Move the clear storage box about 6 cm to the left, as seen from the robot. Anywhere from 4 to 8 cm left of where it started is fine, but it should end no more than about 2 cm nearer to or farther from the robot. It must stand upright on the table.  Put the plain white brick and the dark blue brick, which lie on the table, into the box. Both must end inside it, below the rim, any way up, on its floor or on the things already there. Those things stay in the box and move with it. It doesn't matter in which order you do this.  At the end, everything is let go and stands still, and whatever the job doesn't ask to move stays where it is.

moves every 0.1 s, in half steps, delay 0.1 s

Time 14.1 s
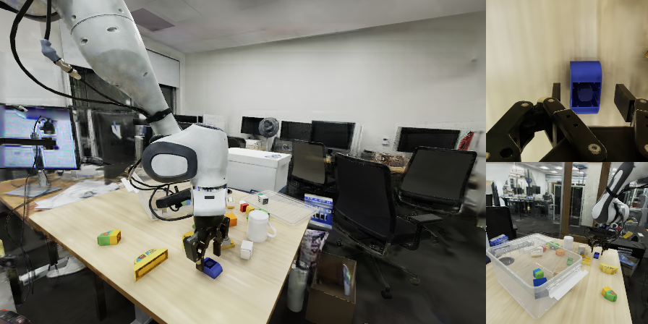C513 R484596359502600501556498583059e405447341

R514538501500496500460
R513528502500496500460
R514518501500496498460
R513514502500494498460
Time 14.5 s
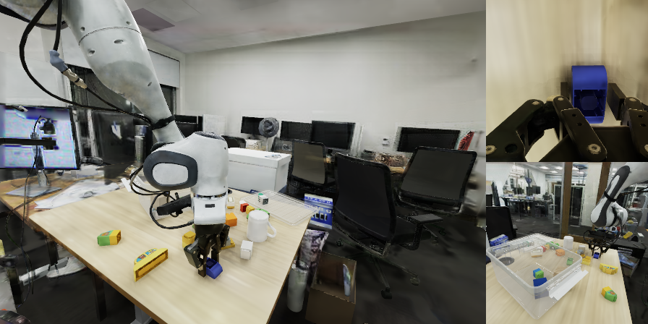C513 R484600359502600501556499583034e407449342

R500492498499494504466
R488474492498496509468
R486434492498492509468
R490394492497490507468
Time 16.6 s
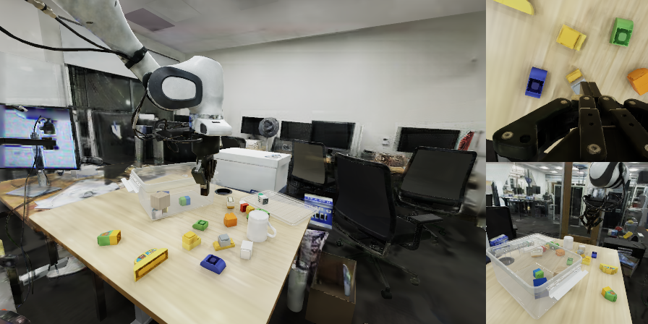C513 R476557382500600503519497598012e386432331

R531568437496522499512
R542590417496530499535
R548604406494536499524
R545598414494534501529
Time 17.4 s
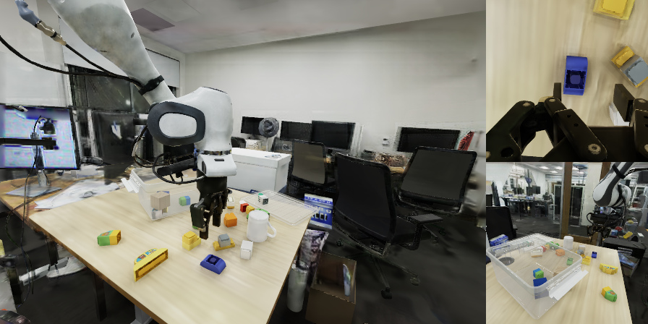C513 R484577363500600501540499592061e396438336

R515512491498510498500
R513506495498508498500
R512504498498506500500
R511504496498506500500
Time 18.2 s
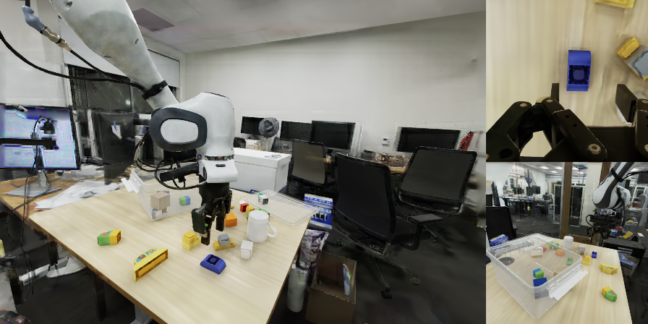C513 R486579362501600500544499590061e398439337

hold
hold
hold
R496498501
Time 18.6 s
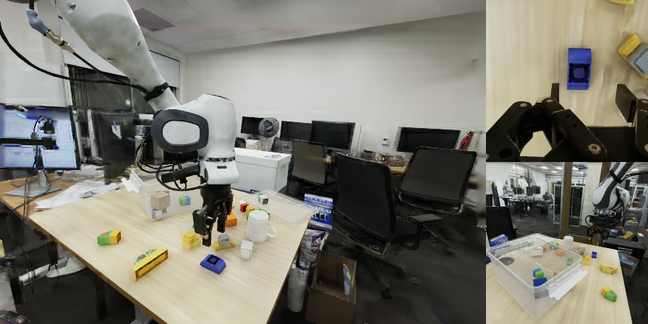C513 R486579362500600500544500590061e398440337

R496498499
R496498499
R496498501
R498498500
R498496500
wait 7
R507520503501500496500
R515542505502500491500
R515570505502500491500
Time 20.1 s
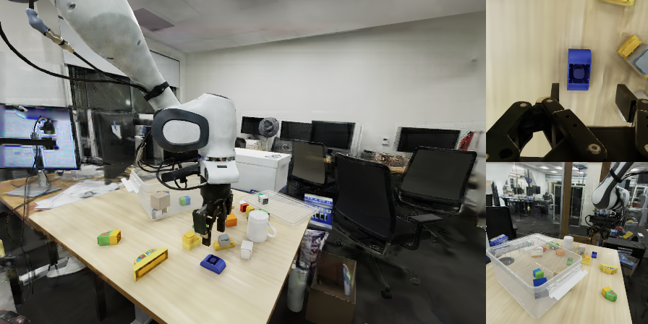C513 R486579362501600500544500590061e399441338

R511596504503500493500
R507600503
R506592501
R508580501
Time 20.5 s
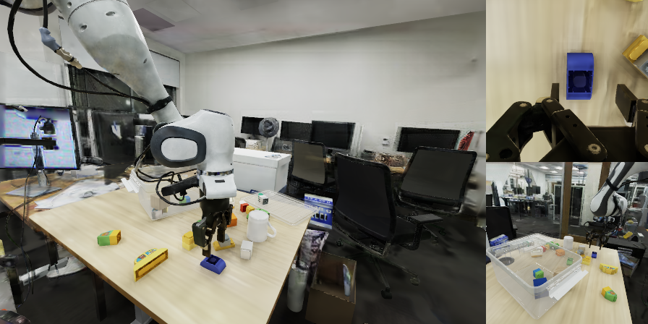C513 R486590362502600500546499589061e403445341

R513570504
R513560506
R515556505
R511540504502496500460
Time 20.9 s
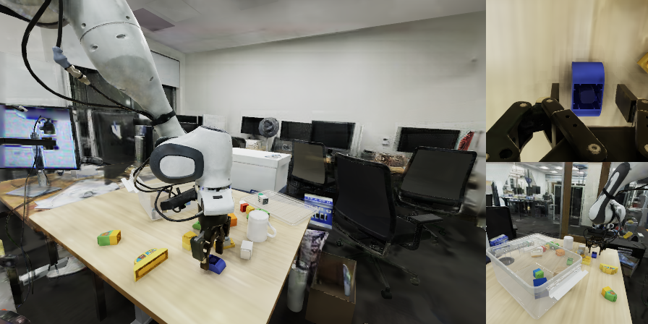C513 R485598362502600500546499589061e407449343

R506524501500496500460
R504512501500496502460
R500504500500496502460
R498506500500496502464
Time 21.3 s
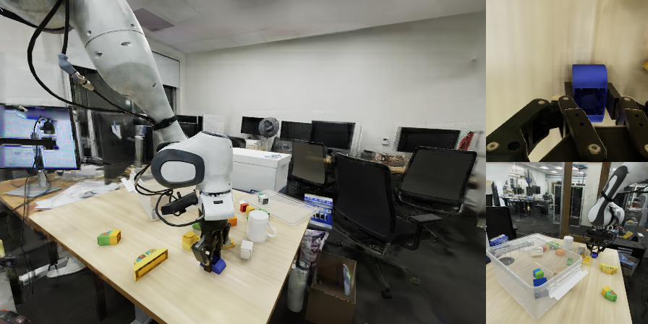C513 R485599362501600500545500589032e408450343

R500506498500496502468
R500506498500496502468
R500506498500496500468
R500506498
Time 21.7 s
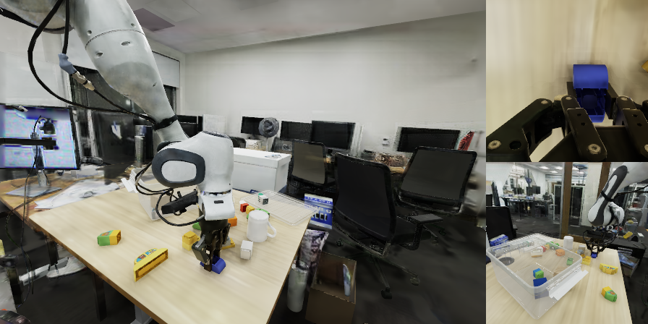C513 R485599362500600500545500589032e408450343

R502506498
R502506498
R502506498
R502506498
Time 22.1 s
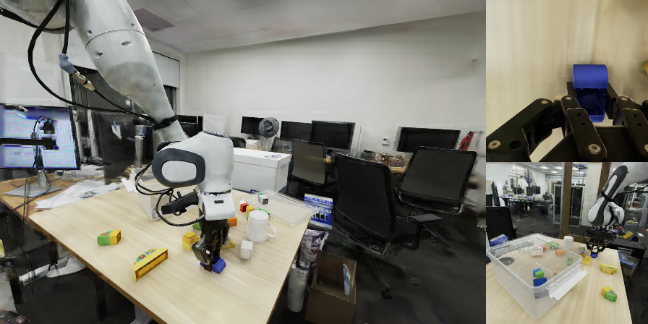C513 R485599362500600500544500590032e408450343

R502506498
R502506498
R502506498
R502506498
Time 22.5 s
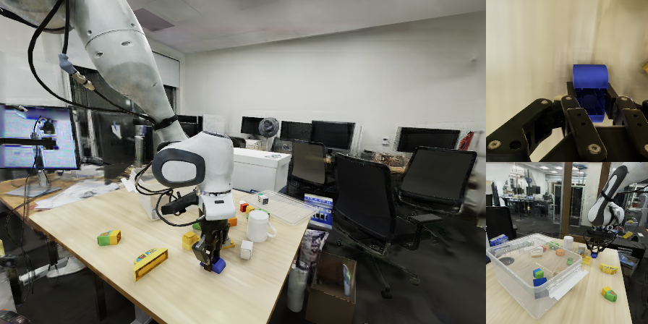C513 R485599362500600500544500590032e408450343

R502506498
R502506498
R502506498
R502490498
R502476498
R502434498500498500490
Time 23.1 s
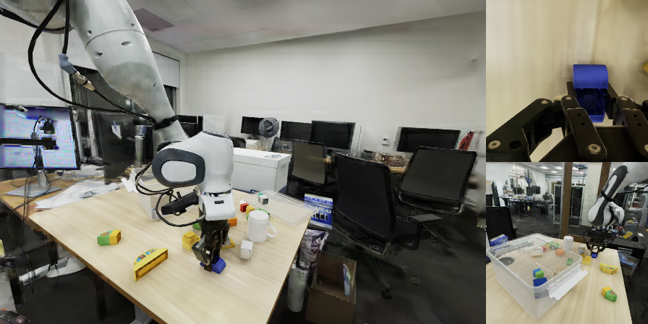C513 R485599362500600500544500590032e407449343

R500392500500494500490
R493338516500480502490
R482298532500468502490
R461290566500458502490
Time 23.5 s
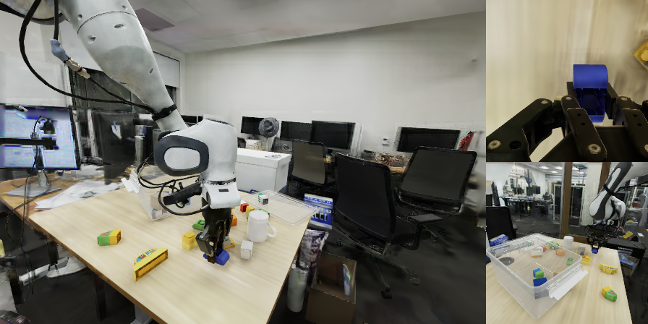C513 R488586363501600500538500593032e402444340

R444300594500454502490
R428344627500452502490
R422386649498452500490
R419430666496452501490
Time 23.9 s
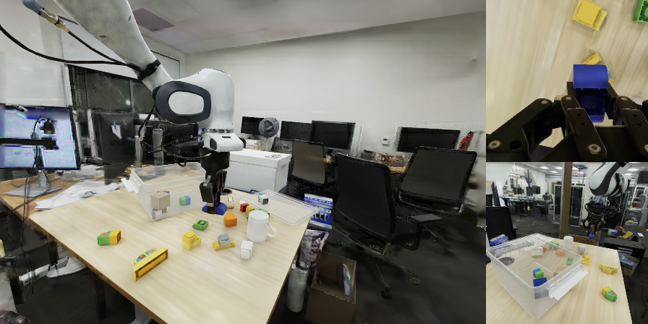C513 R481561380500600502516498599032e390435335

R422458673496452499490
R427472674494452499490
R435476675494452499490
R441480676494452499490
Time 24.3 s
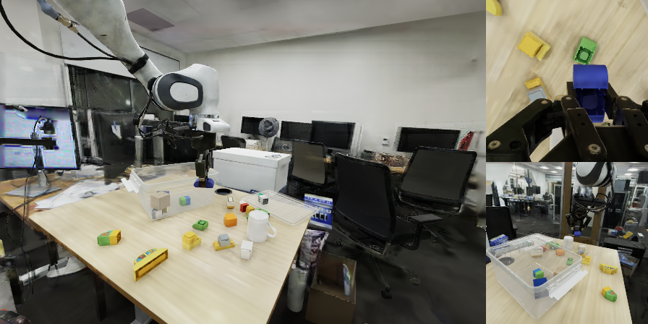C513 R468556408500600503491497600032e386436340

R443480677494452499490
R446480679493452497490
R446480683493452497490
R448488682493452497490
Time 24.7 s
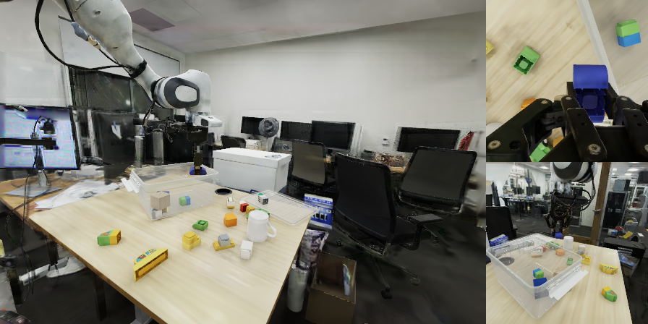C513 R457555435499600503468497595032e387441350

R450496682493452497490
R462534658495462495490
R472568635495470495490
R489618592495482495490
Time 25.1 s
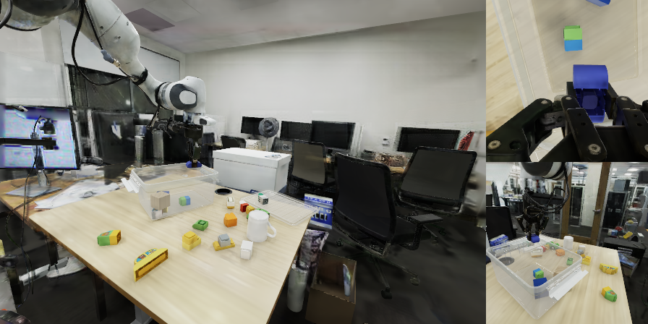C513 R447559460498600503449497586032e389452362

R501652561495490495490
R511656537497494494490
R515650524499496494490
R512616520499498494490
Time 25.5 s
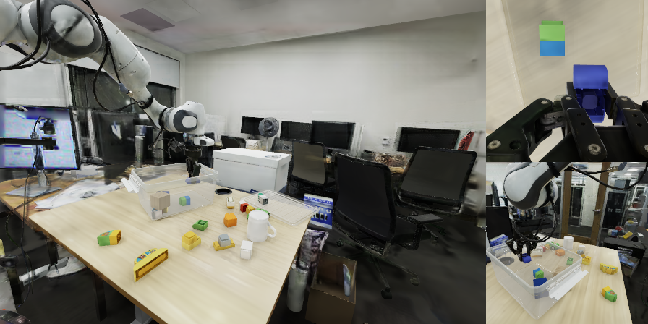C513 R446585464497600500446499584032e393465372

R510584521501498494490
R510548523501498494490
R508526523501498494490
R506504521501498494490
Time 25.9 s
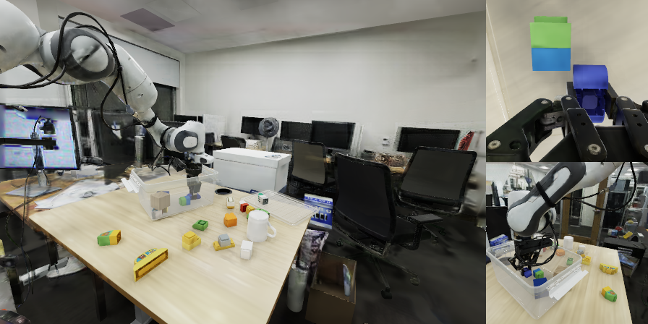C513 R447598465498600500446499584032e395474376

R503498518
R503498514
R502498512
R502498512
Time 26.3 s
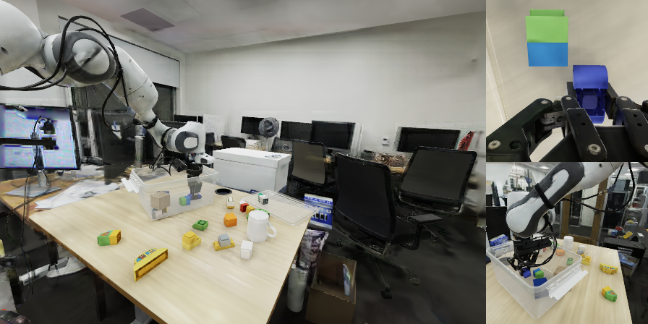C513 R447598466498600500446499584032e395475376

R500498512
R500498510
R500498510
R499498508
R501498506
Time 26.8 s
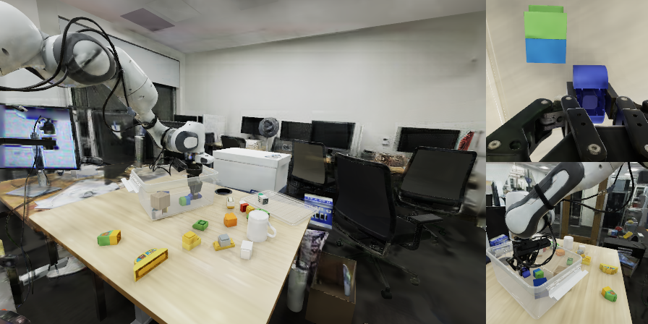C513 R447598467500600500444500583032e395475377

hold
hold
hold
hold
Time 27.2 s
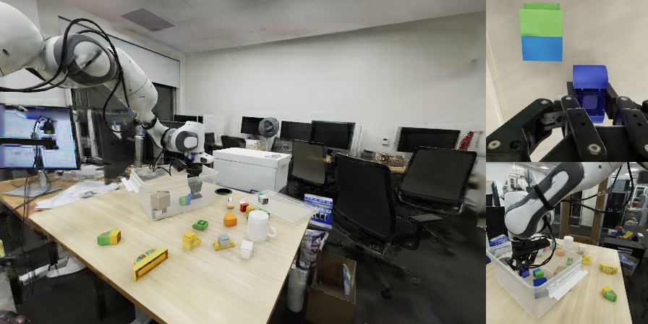C513 R447598467500600500445500583032e395476377

hold
R500498498500500500514
R500498498500500500511
R500482498500500500511
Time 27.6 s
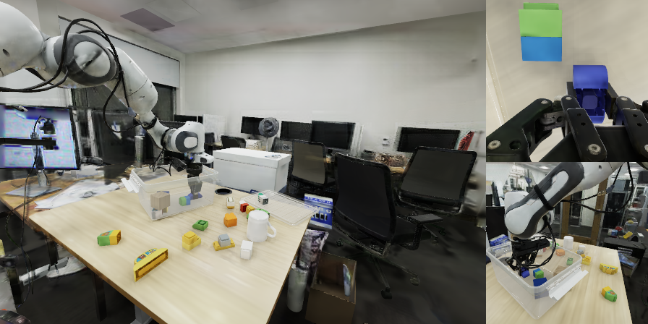C513 R447598467500600500445500584039e395476377

R500466498
R500422498
R497382496
R494332491498494502500
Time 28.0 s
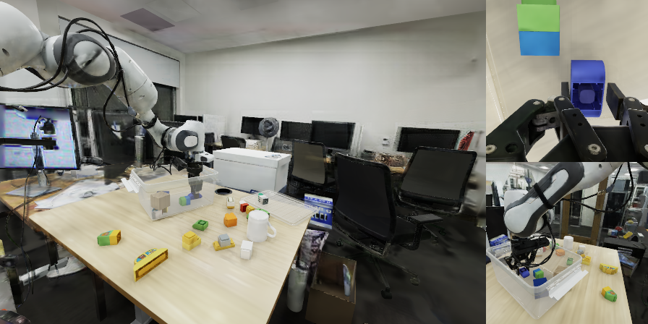C513 R448594469501600502445499584043e394473375

R491298483496488503500
R493294471496480503500
R493306463495474505500
R512356431495472505500
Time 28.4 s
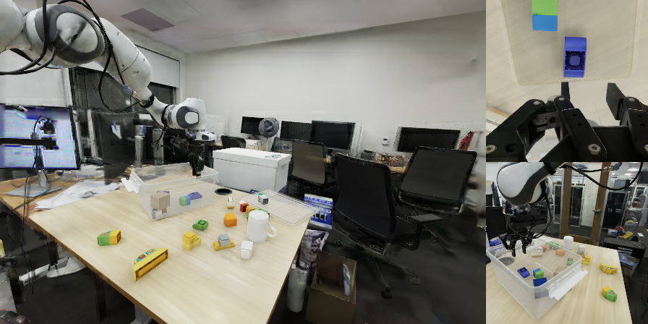C513 R449566470503600502441500581043e392463370

R529400405495472505500
R556450365495468505505
R573482334495466507505
R581498314495462507506
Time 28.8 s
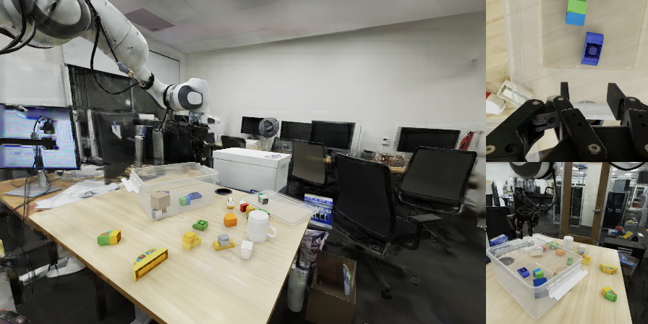C513 R459556458502600501432501573048e393454362

R585500309499462504500
R581498310501460504500
R577496313503460504500
R576494315503460504500
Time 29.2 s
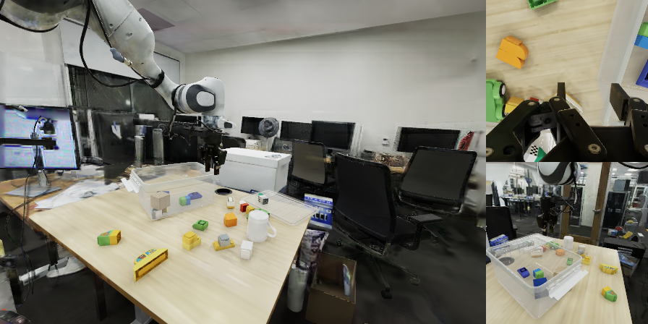C513 R476558431501600499421502561050e398449353

R576494319503462504500
R579496321503462504505
R579496325503462504505
R580502330505462503506
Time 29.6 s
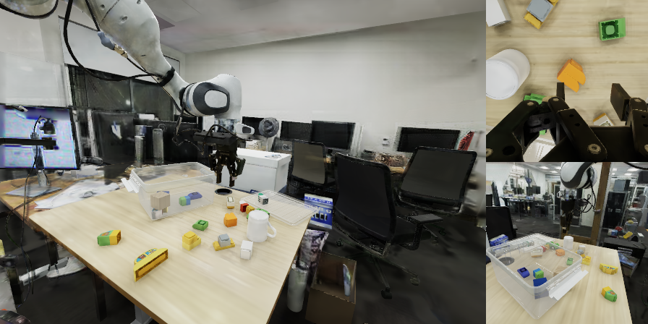C513 R492560405501600498412502547055e402446343

R581506334505462503500
R567534359507464503500
R556562384507466505500
R534586429507470505500
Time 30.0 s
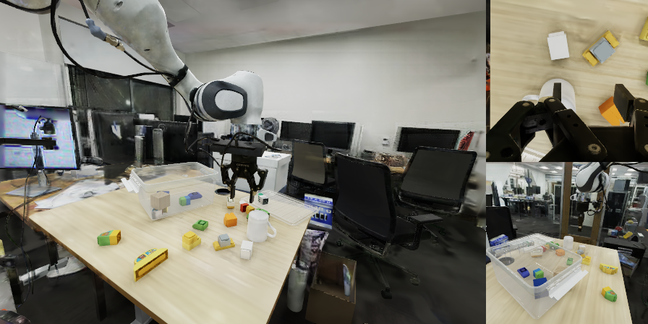C513 R506564380501600498405502532057e408447337

R517600460507474503500
R504582489507480503500
R496558501507484503500
R495524505507488503500
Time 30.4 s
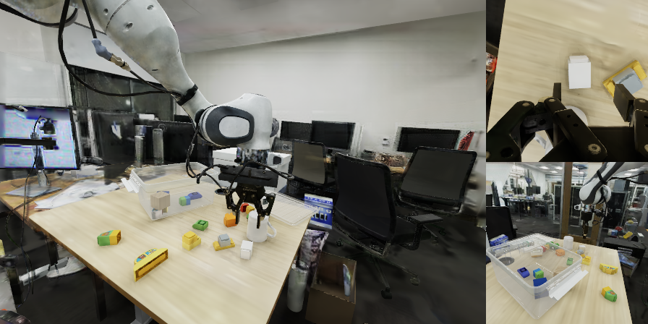C513 R508579375500600497403501523057e413451337

R497502505506492501500
R499488504506494501500
R498486502506494501500
R496486503507496503500
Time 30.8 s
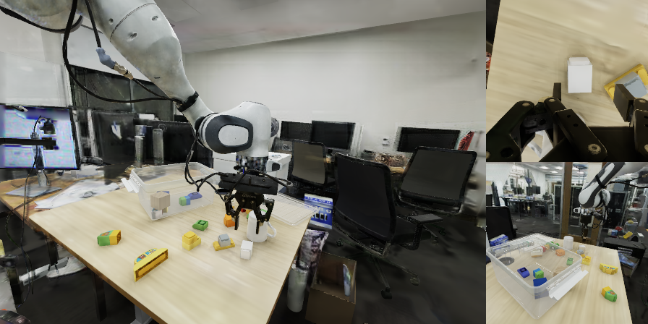C513 R508581375500600498402501522057e414453338

R496488503507496503500
R496488501504496501500
R496488499
R495490497
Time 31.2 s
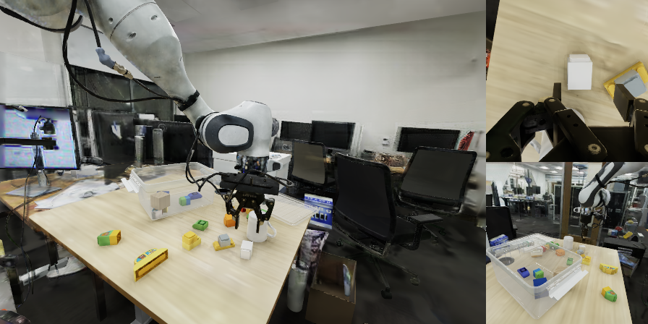C513 R509580376500600500402500520057e414453337

R493494497
R491498496
R491502496
R491502496
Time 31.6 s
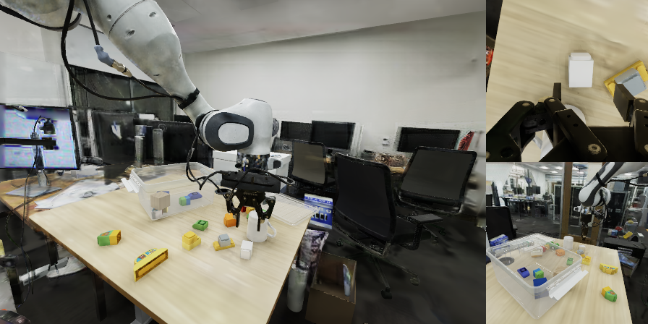C513 R509579376500600500402500520057e414452337

R493500497
hold
hold
hold
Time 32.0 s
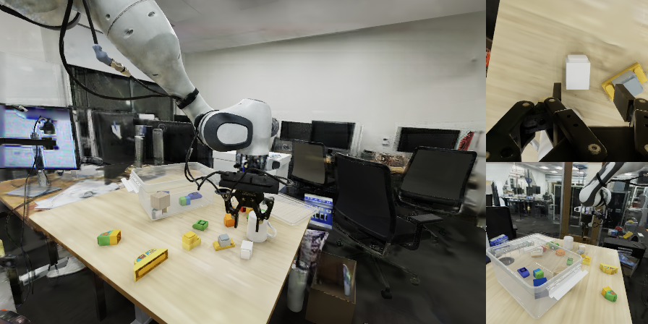C513 R508579375500600500402500520057e414452337

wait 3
R511520504502500498500
R522540508503498493500
R526566507503498493500
R528590507503496493500
R523592506
